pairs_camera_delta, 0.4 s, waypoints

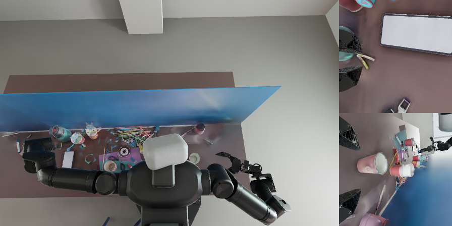R 294 313 1239, -90 -15 40, 30 -89 34, 77. L -797 242 1329, -14 18 97, -97 15 -17, 23. Camera 1380, -1 -36 -93

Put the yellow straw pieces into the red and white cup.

R: position x=+0 y=+0 z=+0 rotation rx=+0.0 ry=+0.0 rz=+0.1 grip=+1 | L: position x=-4 y=+13 z=+38 rotation rx=+0.0 ry=+0.1 rz=-0.1 grip=-1
